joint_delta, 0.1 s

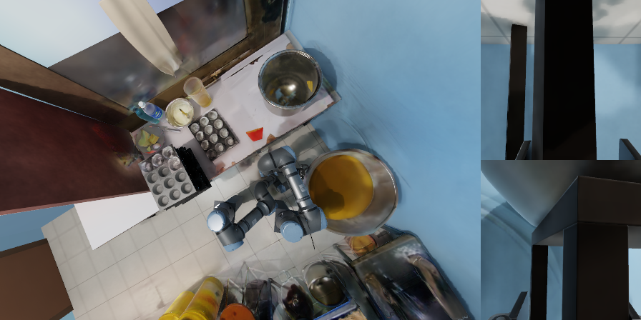R joints -62 -189 -88 -116 29 209, 361 -449 411, 5 -96 26, -100 -5 0, 72. L joints -140 -227 -19 49 87 180, 364 -438 230, 58 -76 -28, 79 61 -1, 71. Camera 304 -36 1956, 7 14 -99, 10 -99 -13

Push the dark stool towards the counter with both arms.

R495498503493495507499 L501496510494502501501
